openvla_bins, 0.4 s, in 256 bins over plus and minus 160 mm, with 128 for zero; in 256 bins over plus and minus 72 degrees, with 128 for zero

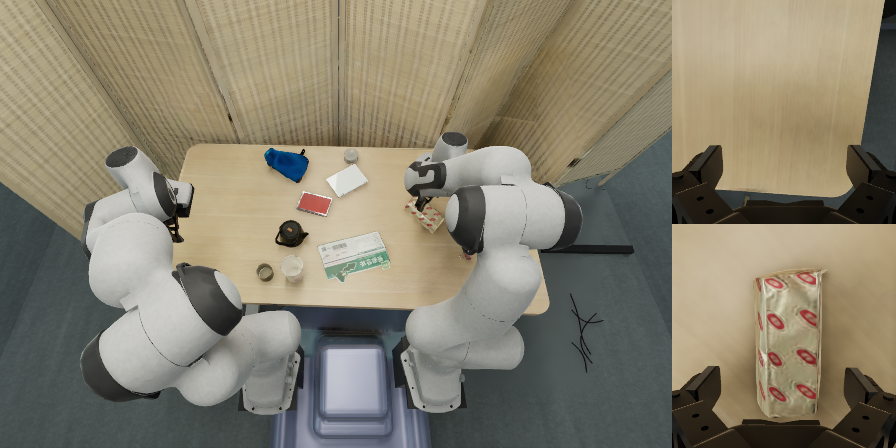R 332 -78 1251, 1 49 87, 74 -59 32, 85. L -459 7 1041, 1 47 88, 3 88 -47, 85. Camera 1173, -1 -47 -88

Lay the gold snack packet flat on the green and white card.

129 142 154 128 128 128 254 128 128 128 128 128 128 255
